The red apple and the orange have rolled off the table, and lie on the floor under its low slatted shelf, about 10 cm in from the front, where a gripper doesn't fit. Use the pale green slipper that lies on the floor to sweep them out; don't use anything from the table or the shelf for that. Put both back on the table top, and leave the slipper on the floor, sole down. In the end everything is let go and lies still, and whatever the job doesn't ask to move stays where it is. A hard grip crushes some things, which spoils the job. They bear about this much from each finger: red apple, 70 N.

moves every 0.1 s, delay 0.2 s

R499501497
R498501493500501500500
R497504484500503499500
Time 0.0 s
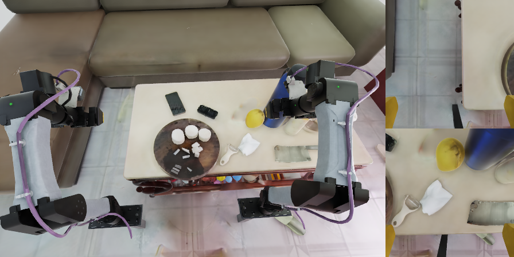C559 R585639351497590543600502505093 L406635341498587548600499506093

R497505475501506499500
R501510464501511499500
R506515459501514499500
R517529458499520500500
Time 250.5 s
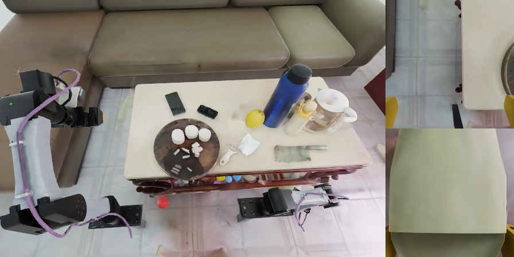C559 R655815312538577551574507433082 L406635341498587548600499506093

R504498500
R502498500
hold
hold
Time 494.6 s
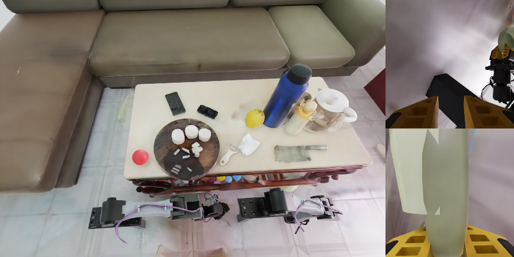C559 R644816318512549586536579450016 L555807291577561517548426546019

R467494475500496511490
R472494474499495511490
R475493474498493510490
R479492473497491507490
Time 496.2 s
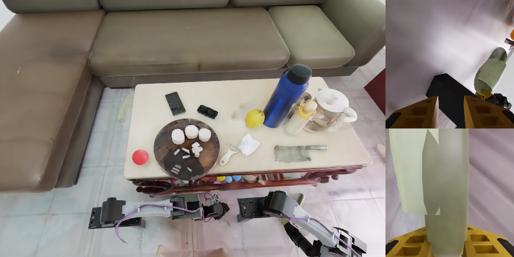C559 R641810272490575565558558442016 L555807291577561517548426546019

R580467482477484468490
R585466483478484466490
R588464482478484465490
R591462483479482463490
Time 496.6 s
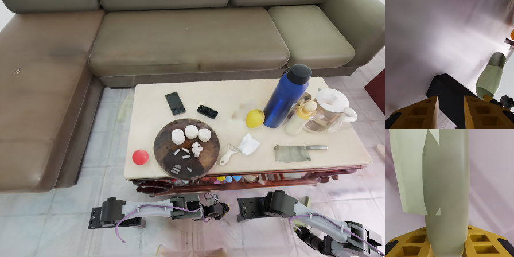C559 R658805262502593537580521443016 L555807291577561517548426546019

R590461486481480463490
R593458491482477463490
R597455495483475463490
R603451501485472462490
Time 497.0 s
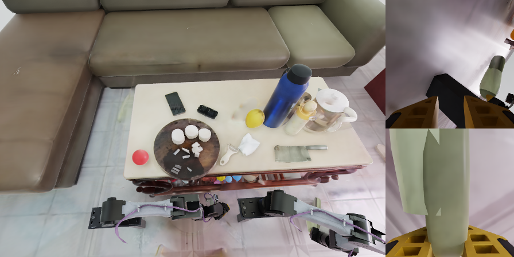C559 R675802258521596519588490454016 L555807291577561517548426546019

R604450507487470461490
R590456520491466462490
R574466532493463465490
R560472547496460468490
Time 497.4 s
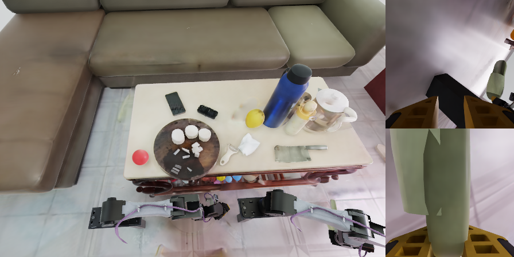C559 R701794253547588504586455477016 L555807291577561517548426546019

R558471558497458468490
R552465566498459467490
R547459570499460465490
R536458569500464468490
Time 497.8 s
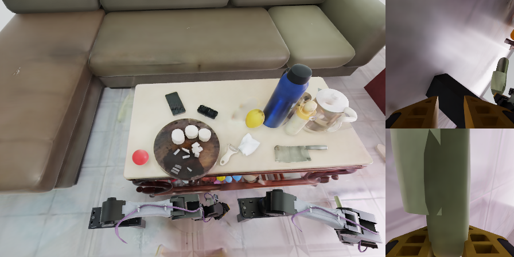C559 R719792257566575507575434504016 L555807291577561517548426546019

R529459565501468470490
R522461555502473475490
R519461547503476478490
R517462536503480482490
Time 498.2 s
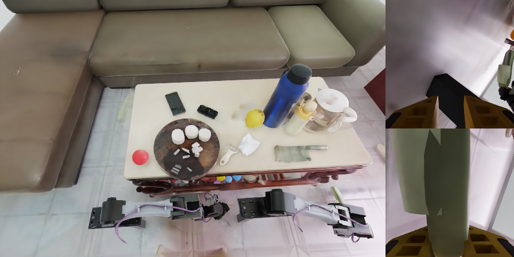C559 R727789272578559521555420524016 L555807291577561517548426546019

R516463530504482484490
R514465527504483486490
R513467527504483487490
R512469527505483488490
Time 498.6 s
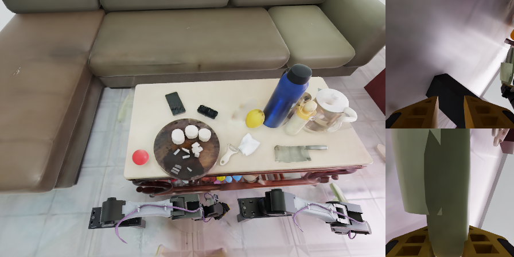C559 R729788276580555524548417527016 L555807291577561517548426546019

R512469527505483489490
R510472526505484490490
R507476524505485492490
R505481520505488494490
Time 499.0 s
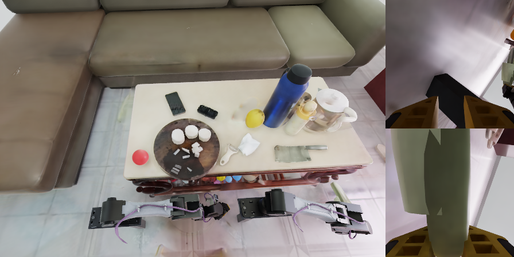C559 R730786277582552525545415528016 L555807291577561517548426546019

R504484515504490496490
R504487511504493497490
R503489508503495498490
R504490504502497499490
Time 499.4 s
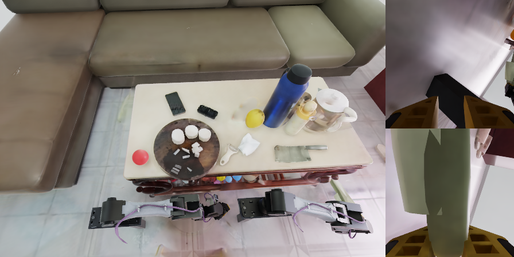C559 R731783281582547534538412530016 L555807291577561517548426546019

R504492502
R504493500
R504494499
R504495498
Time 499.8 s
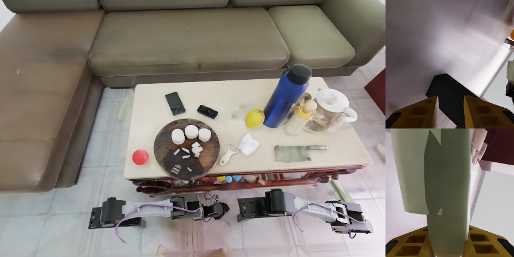C559 R730782283581545538535411529016 L555807291577561517548426546019

R502498498
hold
R498504499
R498504499
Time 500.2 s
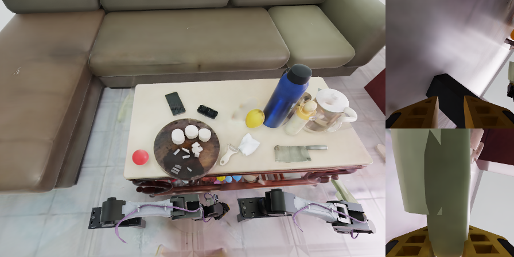C559 R732779283581544538534411529016 L555807291577561517548426546019

R498504499
R498504499
R498504499
R498504499
R498504499
R498503499
R499503499
R499502499
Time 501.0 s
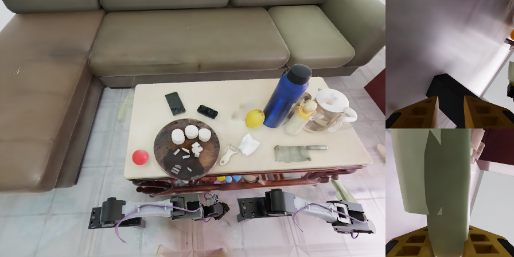C559 R732780283581544538535411529016 L555807291577561517548426546019

R499502499
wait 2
R500501504500500499490
R500501508500499498490
R501501519499497496490
R502501529499495494490
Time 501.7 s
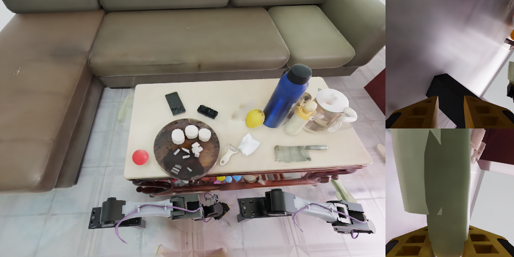C559 R732780283581545538535411529016 L555807291577561517548426546019

R503501537499494492490
R501505541498494491490
R495515540498495492490
R488526538497495495490
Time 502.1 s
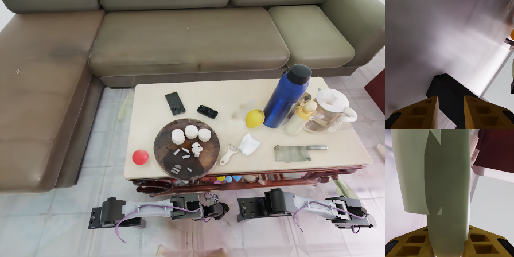C559 R734777289581542541531410531016 L555807291577561517548426546019

R484532534497496497490
R484531532496497497490
R487526523495498496490
R488523516495499497490
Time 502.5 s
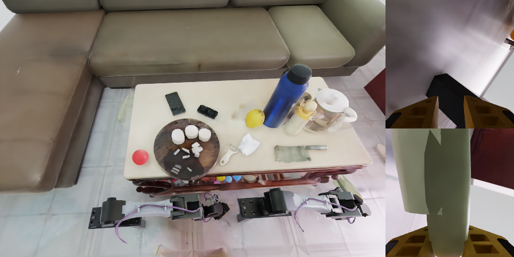C559 R735777304581537546522409534016 L555807291577561517548426546019

R489521506496500498490
R488520500496501498490
R487521497497501499490
R486523498497500500490
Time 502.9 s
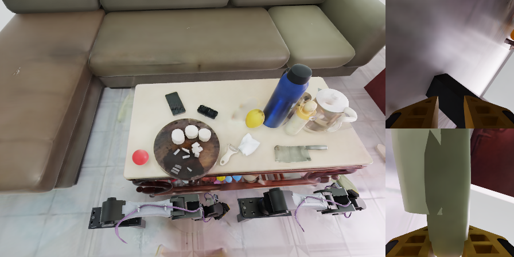C559 R735778310581535547519409536016 L555807291577561517548426546019

R486522499
R486522499
R486520499
R491513499
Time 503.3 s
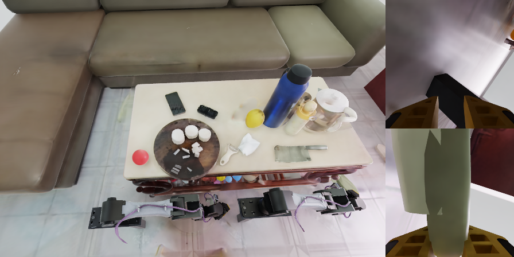C559 R735779310581536546519409537016 L555807291577561517548426546019

R498501500
R503493500500500496490
R505490500500500496490
R504493500
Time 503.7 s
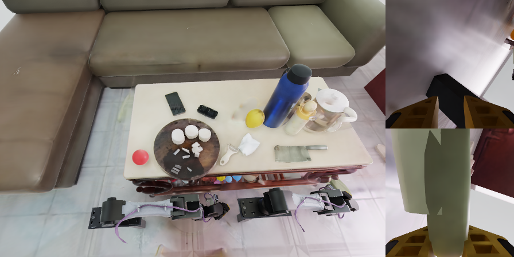C559 R731786309580539546522410539016 L555807291577561517548426546019

R503496500
R502497500
R502498500
hold
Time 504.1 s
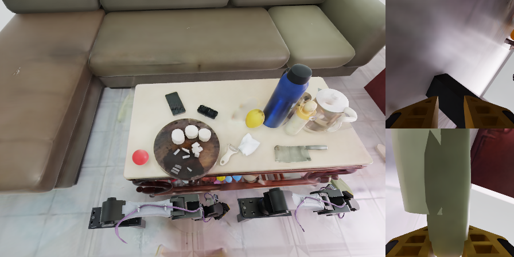C559 R732784309581536546518410539016 L555807291577561517548426546019

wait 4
R500499500501499500490
R500498501501499499490
R499498501500497497490
R498499500498495496490
R495505499497496498490
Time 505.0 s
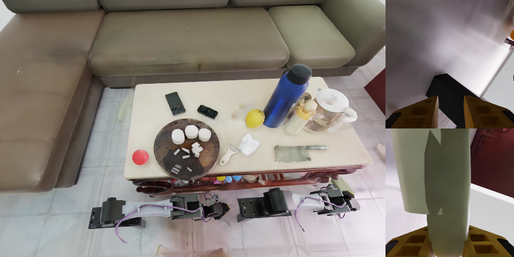C559 R732783309582535546517409538016 L555807291577561517548426546019

R490515499496498501490
R487524498496500505490
R486528498496503506490
R485530496496504507490
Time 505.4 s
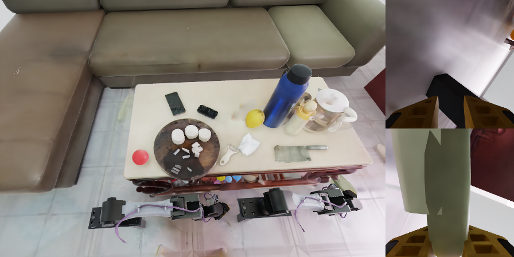C559 R734780310582532547512410541016 L555807291577561517548426546019

R485530495497505508490
R486527498498503508490
R486526500498502508490
R485526501499501508490
